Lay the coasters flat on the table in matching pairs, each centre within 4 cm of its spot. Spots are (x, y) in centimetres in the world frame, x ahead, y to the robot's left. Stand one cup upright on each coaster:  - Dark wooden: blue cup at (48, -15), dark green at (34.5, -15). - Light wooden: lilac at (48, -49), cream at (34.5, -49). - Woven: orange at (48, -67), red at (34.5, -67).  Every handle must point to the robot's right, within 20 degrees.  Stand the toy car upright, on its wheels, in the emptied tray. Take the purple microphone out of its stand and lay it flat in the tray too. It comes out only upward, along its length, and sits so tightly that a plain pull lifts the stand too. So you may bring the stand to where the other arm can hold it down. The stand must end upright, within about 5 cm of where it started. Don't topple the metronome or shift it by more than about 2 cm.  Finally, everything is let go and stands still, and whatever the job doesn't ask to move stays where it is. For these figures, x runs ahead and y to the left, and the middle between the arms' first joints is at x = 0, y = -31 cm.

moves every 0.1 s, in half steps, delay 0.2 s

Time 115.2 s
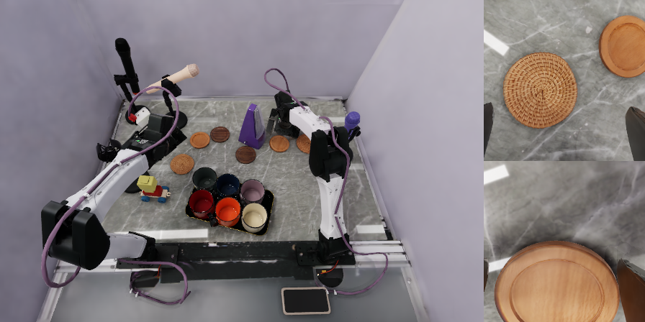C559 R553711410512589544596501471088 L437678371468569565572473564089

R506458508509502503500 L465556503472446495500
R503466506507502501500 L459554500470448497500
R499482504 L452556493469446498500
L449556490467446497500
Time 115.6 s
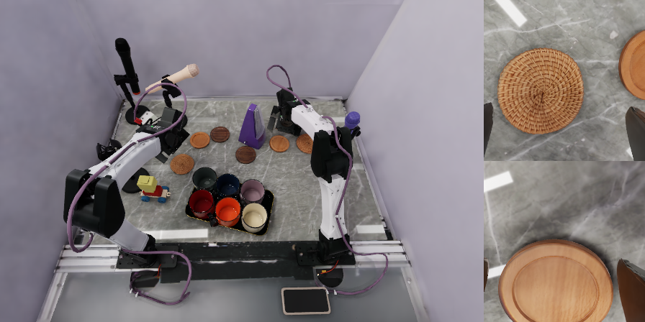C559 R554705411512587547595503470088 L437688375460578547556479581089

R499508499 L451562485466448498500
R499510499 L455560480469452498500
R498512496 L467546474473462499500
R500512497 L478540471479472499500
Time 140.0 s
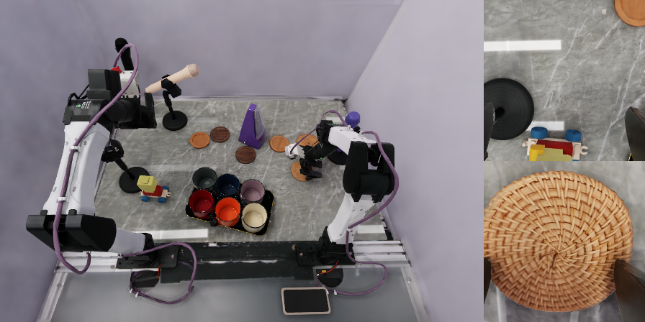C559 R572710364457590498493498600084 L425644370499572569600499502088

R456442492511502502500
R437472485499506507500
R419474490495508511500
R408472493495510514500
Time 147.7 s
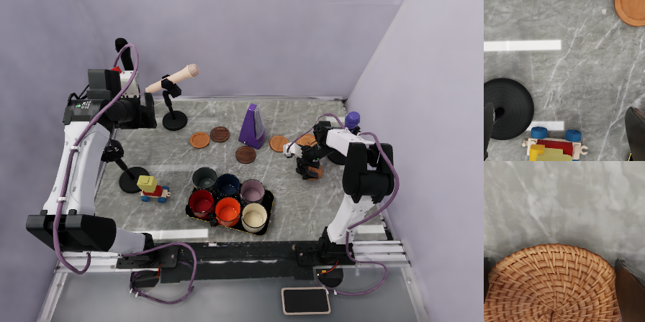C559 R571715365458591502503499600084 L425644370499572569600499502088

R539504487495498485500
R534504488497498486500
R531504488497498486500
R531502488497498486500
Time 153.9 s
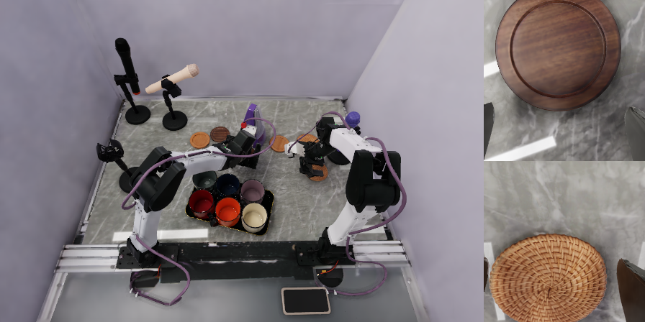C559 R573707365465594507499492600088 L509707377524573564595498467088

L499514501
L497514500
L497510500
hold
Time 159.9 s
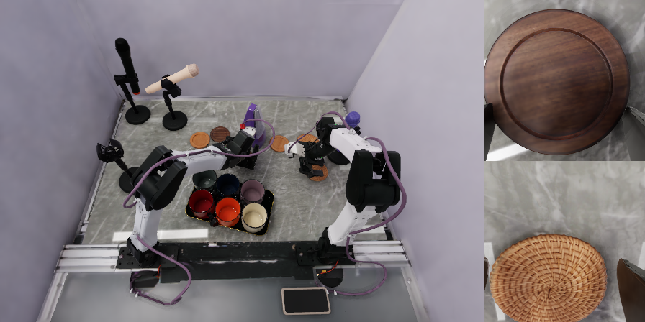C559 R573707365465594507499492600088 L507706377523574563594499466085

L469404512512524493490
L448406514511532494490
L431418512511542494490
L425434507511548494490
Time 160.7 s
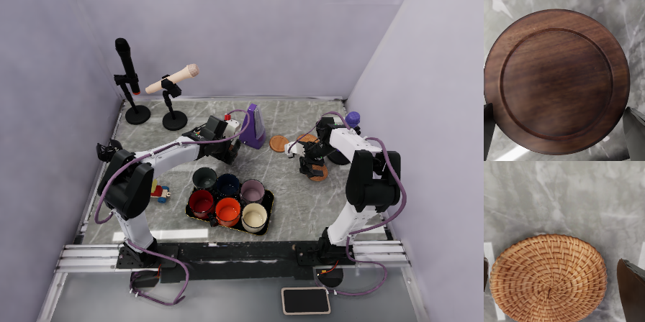C559 R573707365465594507499492600088 L487698376537580548581497442085

L458462542519552482490
L458466542522550482490
L456470547522550482490
L463472548524546484490
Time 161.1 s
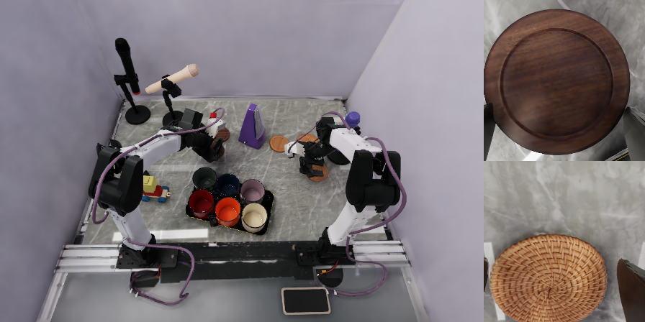C559 R573707365465594507499492600088 L474699378549579536568491427085

L467472541525542485490
L477472528525540488490
L480472506524544489490
L477474498525544491490
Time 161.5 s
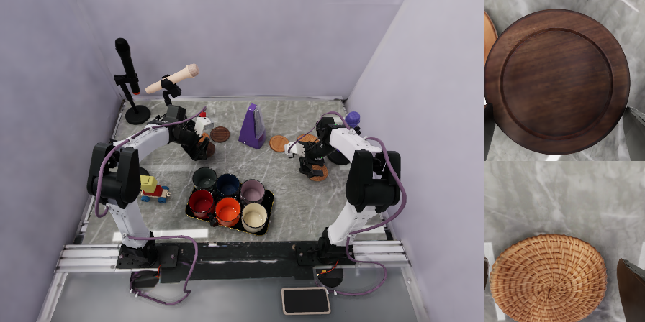C559 R573707365465594507499492600088 L465701380558576528554489417085

L477482475524548492490
L479490455524552492490
L489490459521544492490
L496498458518540492490
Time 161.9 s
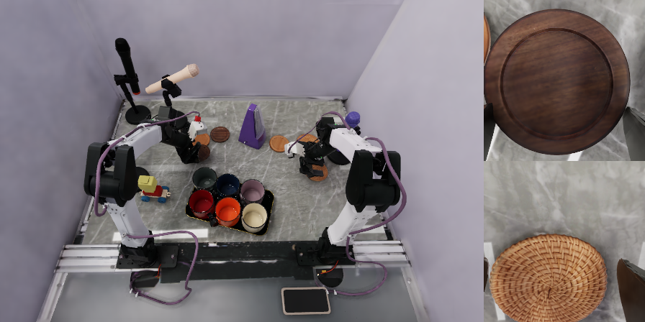C559 R573707365465594507499492600088 L460703376564575518538490408085

L502496469522534491490
L506490481522526491490
L505498491522518491490
L507496507522512491490
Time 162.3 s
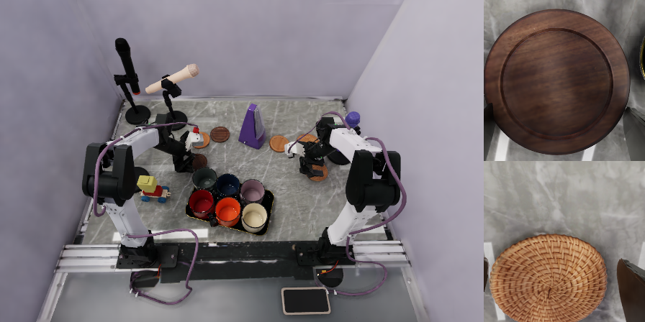C559 R573707365465594507499492600088 L458708367566575506522488403085

L507498512522510491490
L509492520522506491490
L512494522522506491490
L512496522520504491490
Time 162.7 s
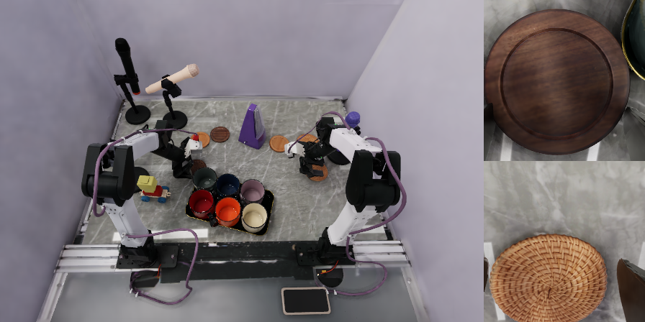C559 R573707365465594507499492600088 L457711364566575504518489402085

L512498522520504491490
L512498525517502491490
L512502525517502491490
L512504525517502491490
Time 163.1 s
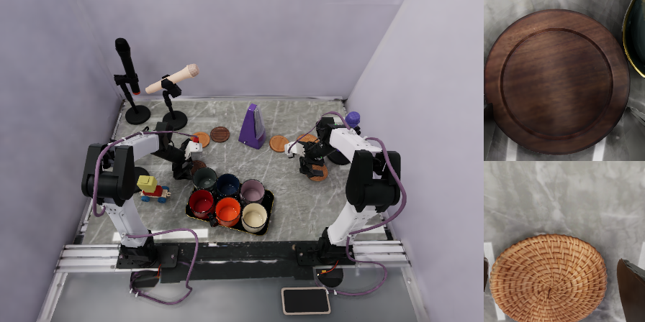C559 R573707365465594507499492600088 L457712364567574505517491402085

L511504524517502491490
L511504521515502492490
L508504518512502493490
L506504517511500494490
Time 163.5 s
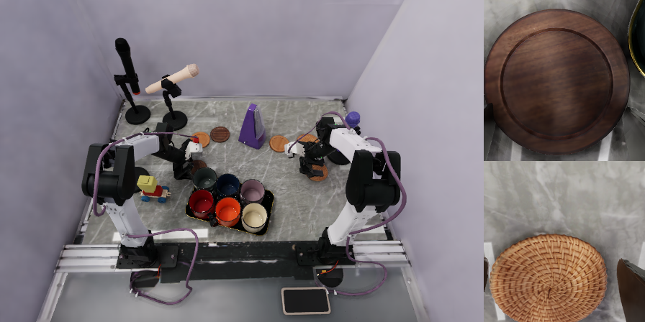C559 R573707365465594507499492600088 L458713365568573506516493402085

L508504515510500495490
L506504514510500495490
L506504514510500495490
L505502513508500497490
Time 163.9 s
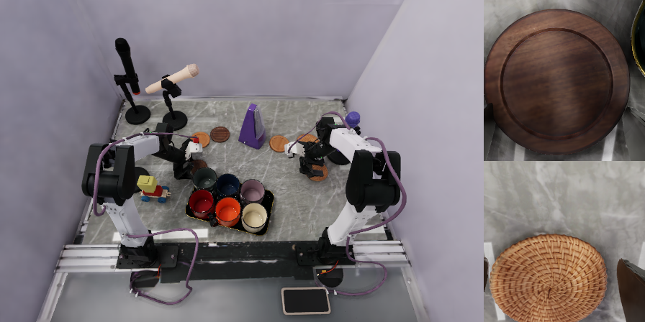C559 R573707365465594507499492600088 L458713366568573507516494401085

L503502511506500497490
L503502511506500497490
L503502511506500497490
L503502508506500497490
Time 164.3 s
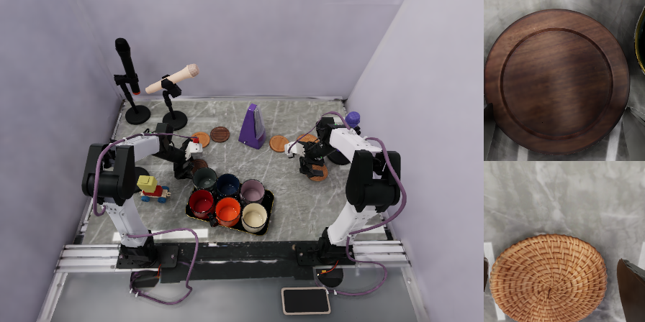C559 R573707365465594507499492600088 L458713366569572507516495401085

L502502507
L500502503
hold
hold
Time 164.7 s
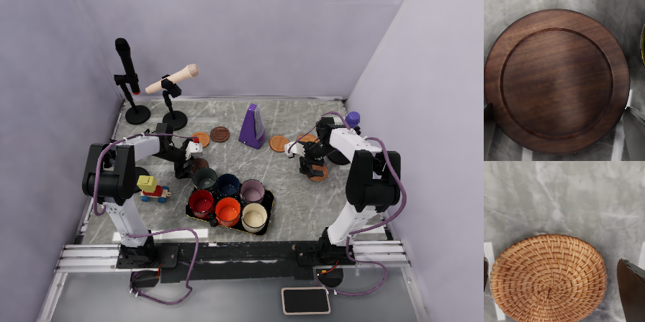C559 R573707365465594507499492600088 L459713367570571509516497401085

hold
hold
L497502500500500503514
hold
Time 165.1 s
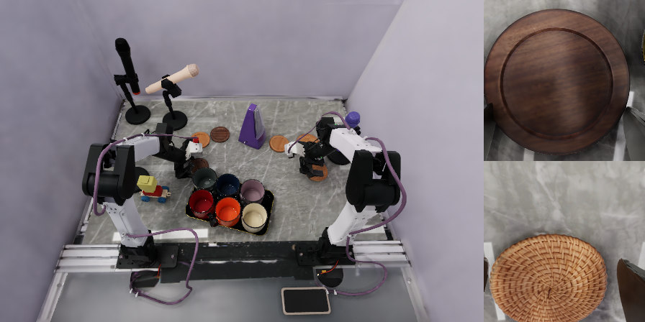C559 R573707365465594507499492600088 L459713367570570509516497401085

hold
hold
hold
hold
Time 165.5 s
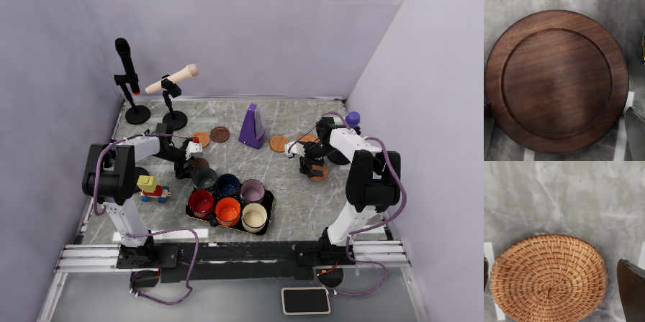C559 R573707365465594507499492600088 L459713367571570509515497401088

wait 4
R493472493503510500500 L489498498500496503500
R484444485504520501500 L481496496500494503500
R480428481506526503500 L476494497500492503500
R472406471509530505500 L474486495501492501500
R472402463507534507500 L474480495504492501500
R473414458503534508500 L480474495504492501500
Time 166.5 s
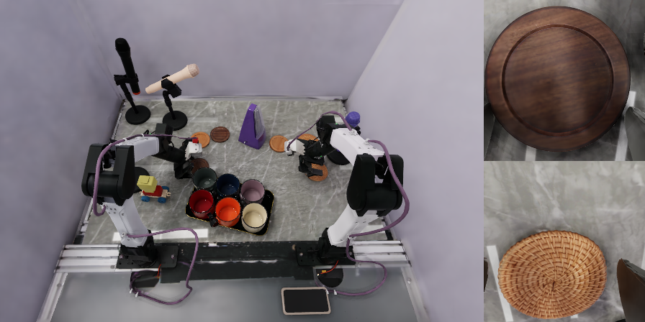C559 R571700364465593513507489599088 L458713368570571510516498401088

R470410447500540511500 L489432498517494499500
R465404437500544514500 L496390502531496496500
R464402433502546516500 L500382506530496495500
R467402433503546517500 L502394513524496495500
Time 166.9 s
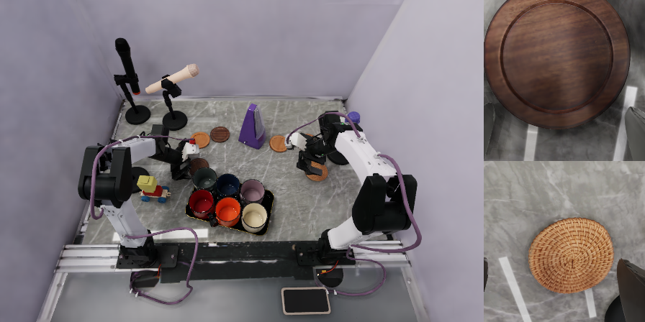C559 R568687358465591521523487596088 L455711366568572514519502402088

R475420441502540516500 L502434510510496495500
R477428443499540516500 L502460510501496496500
R477428443501542517500 L501458517503496494500
R479434453502536516500 L501456523505496494500
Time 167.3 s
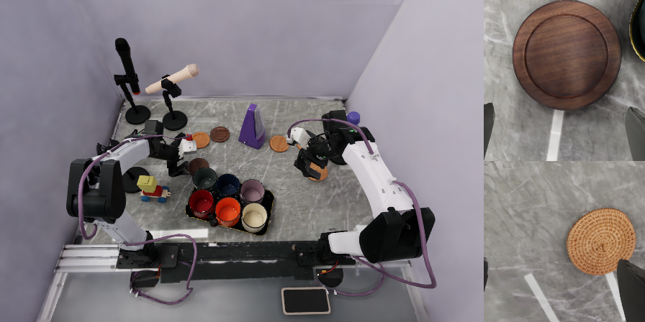C559 R563675349463588530541487590088 L454702366568571520519509402088

R479424453506540517500 L501458528504494496500
R477418454508542518500 L500462533503492497500
R478428465508536515500 L500466530503494497500
R476420464510538515500 L496476551500486500500
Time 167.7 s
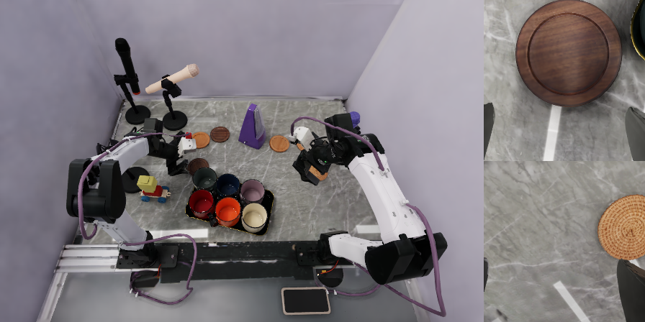C559 R560667341462586535555490583088 L454700367567571521521509403088

R476418461510542515500 L491488571497478503500
R481430468509536514500 L490488573497476503500
R483424462513540518500 L493482578497472503500
R486420459513544521500 L497470582500470503500
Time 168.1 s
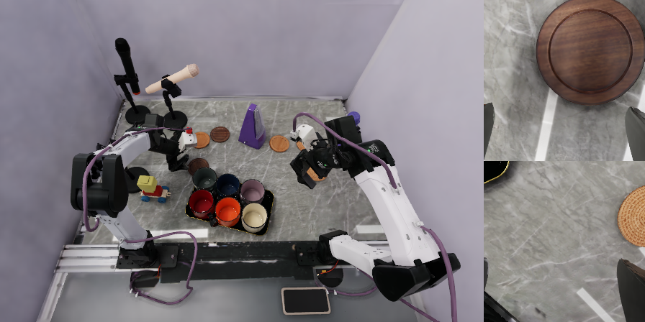C559 R555658335463582543567492574088 L452702374563575522527505404088

R488432466512536519500 L501462578504474501500
R490424461514538526500 L506466582500470500500
R496426461514542529500 L513472583499468499500
R495436468511534524500 L515470574500474497500
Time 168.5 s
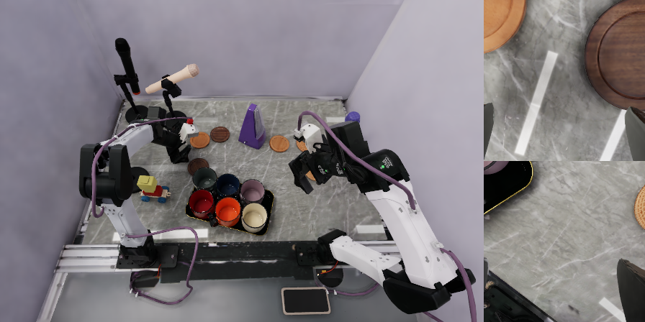C559 R553650328463578551577495564088 L450703382556578526539502408088

R498448482510524518500 L516482567498476496500
R506466500509520511500 L515488558500478494500
R504478507507514507500 L515492560500478494500
R502478507509510505500 L516490553503482494500
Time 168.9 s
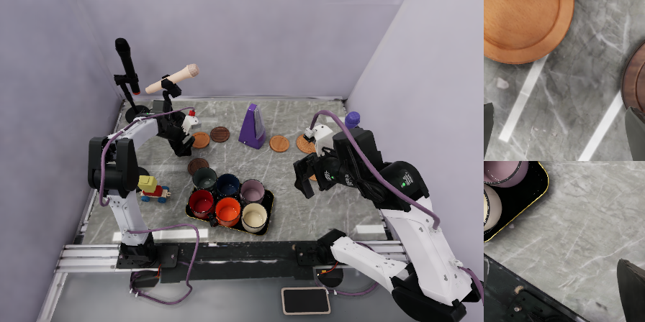C559 R552645323463574556583500555088 L450705391551581529550499414088

R500480508507506504500 L517486549507488496500
R499478507509506505500 L518480545511492494500
R499480507507504504500 L518476545514494494500
R499482507507502504500 L520476543514496494500
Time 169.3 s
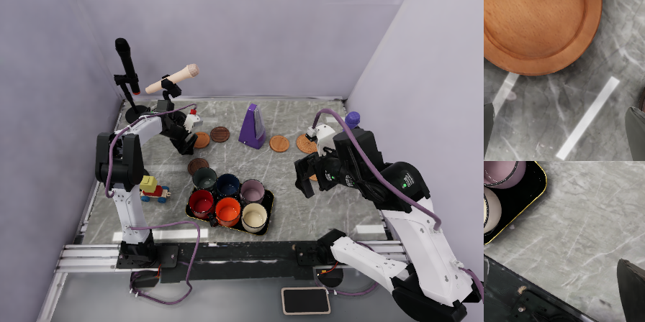C559 R553644323464574557585501552088 L450710393549583528556494418088

R497488506 L518476545515496492500
R497492506 L520476546515496492500
R497494506 L520476546515498492500
R497496506 L520472543517498494500
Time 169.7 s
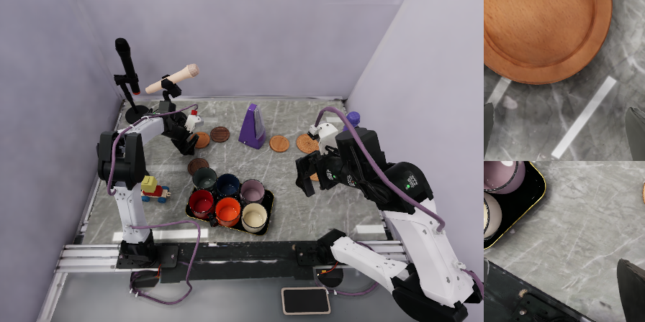C559 R553643324464572559586500551088 L451712394548583528558494419088

R497496503 L520466540517500494500
R497498503 L518464536517500494500
L517464532514500494500
L515464533514500494500
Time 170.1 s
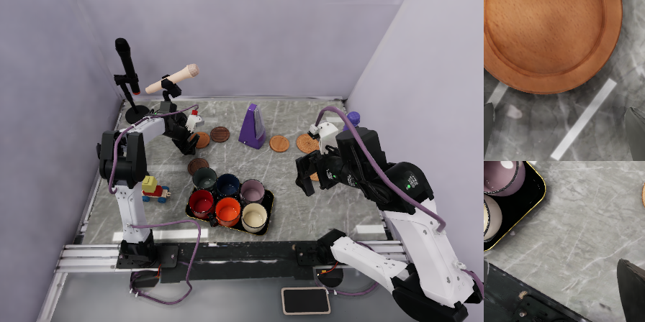C559 R552642324464572560586500551088 L451713395548583529559494419088

L517466532514500494500
L515468531514500494500
L513476521510500495500
L509484511506500497500
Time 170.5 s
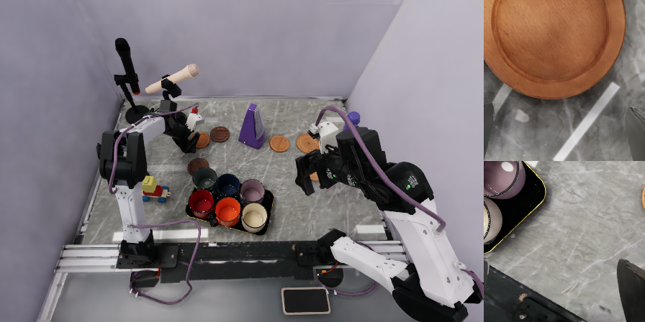C559 R552642324463571560586500551088 L452711398548581532559497419088

L504488504
L501492501
L501494499
L501494499
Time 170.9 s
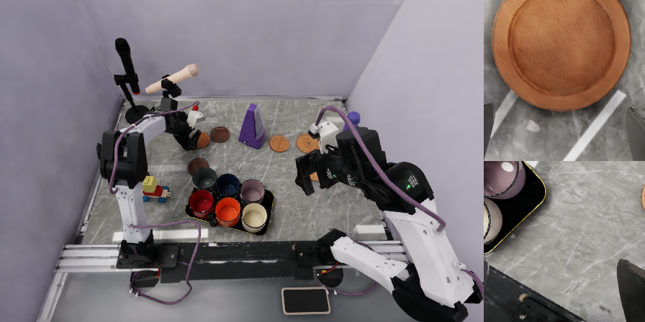C559 R552642324463571560586500551088 L453710399549580534559498419088

L501494499
L501494499
L501494499
L501494499
L500494500
L500494500
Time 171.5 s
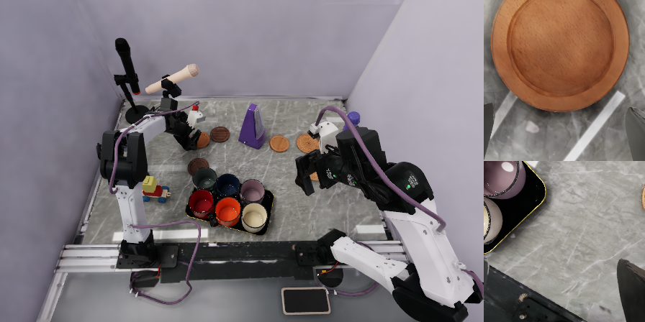C559 R552642324463571560586500552088 L453710399549580534559498419088

L499496499
L499496499
L499496499
L499496499
L499496499
L499496499
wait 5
